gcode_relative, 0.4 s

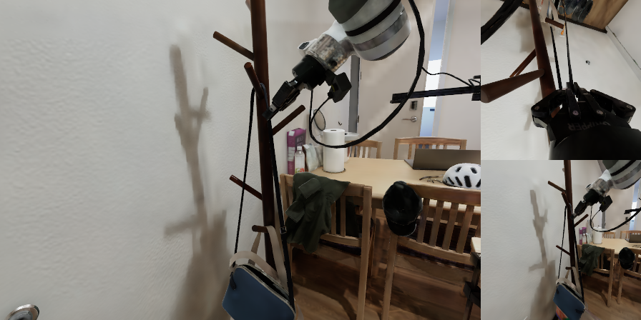R 605 48 436, 62 41 -67, -38 90 20, 14. Camera 292 557 467, 62 -75 -24, -78 -62 -8

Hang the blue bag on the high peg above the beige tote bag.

G91 G1 X-0.1 Y-0.1 Z-0.5 A-0.1 B-0.3 C-0.2 S40.0
